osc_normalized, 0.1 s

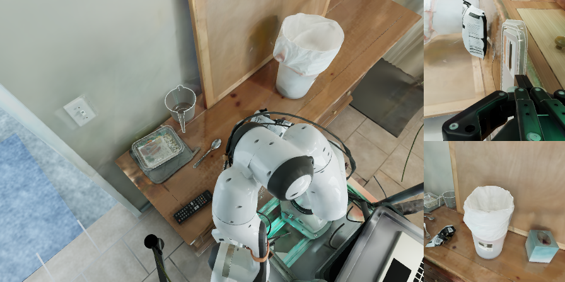R 153 178 22, 52 -83 -20, -11 16 -98, 2. Camera 9 447 1073, 36 -28 -89, -64 -76 -2

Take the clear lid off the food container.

[0.001, -0.001, -0.019, 0.000, 0.000, 0.000, 0.99]
